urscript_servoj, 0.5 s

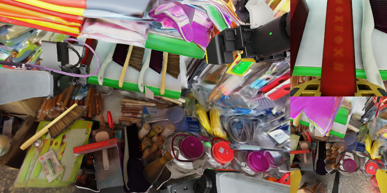R joints -13 76 98 -84 -7 -10, 270 -275 311, 48 1 -88, -2 -100 -3, 93. L joints -12 113 63 10 5 4, 496 111 64, 73 -24 -63, -32 -95 0, 23. Camera 49 16 537, 51 -23 -83, -22 -97 13
servoj([-0.2355, 1.3306, 1.7110, -1.4645, -0.1220, -0.1769]) # right
rq_move(0) # right
servoj([-0.2088, 1.9676, 1.1031, 0.1708, 0.0878, 0.0746]) # left
rq_move(193) # left

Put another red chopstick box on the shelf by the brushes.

servoj([-0.2314, 2.0975, 1.1889, 0.1695, 0.0696, 0.0575]) # left
rq_move(255) # left
